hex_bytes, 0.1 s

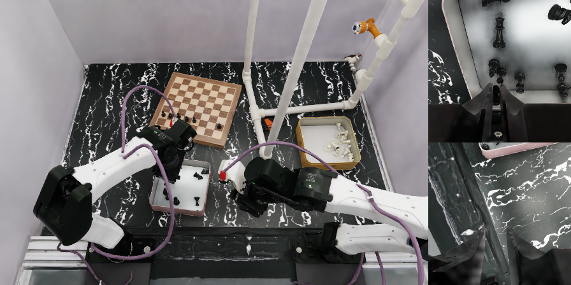R 72 802 285, -59 78 22, 34 0 94, 25. L -145 875 390, -4 96 27, 96 11 -25, 8. Camera 969, -1 86 51, 100 1 0

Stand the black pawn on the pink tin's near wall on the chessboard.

800800800800800800BB68748188247C789C81EFFF
